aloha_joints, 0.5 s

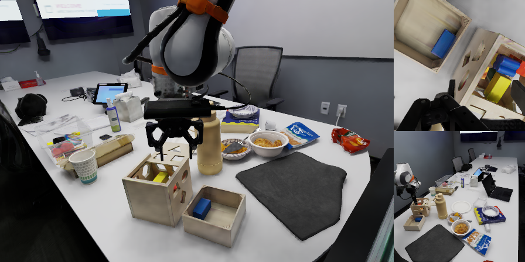R joints 28 22 0 -128 4 155 60, 500 261 186, 4 7 -100, 60 79 8, 71. Camera 68 550 495, 69 -59 -42, -68 -73 -9
[0.481, 0.383, -0.008, -2.236, 0.065, 2.702, 1.045, 0.81]

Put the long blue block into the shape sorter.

[0.381, 0.451, 0.083, -2.364, -0.115, 2.837, 0.444, 0.82]
